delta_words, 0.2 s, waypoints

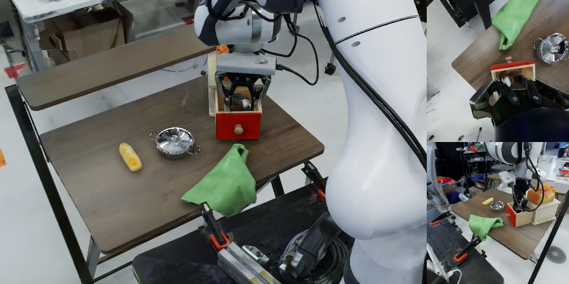R 70 862 1076, 0 99 -13, -100 1 9, 49. Camera 954, 0 68 74, 100 0 0

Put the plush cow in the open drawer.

R down 19 near 1 tipaway 1 close 40
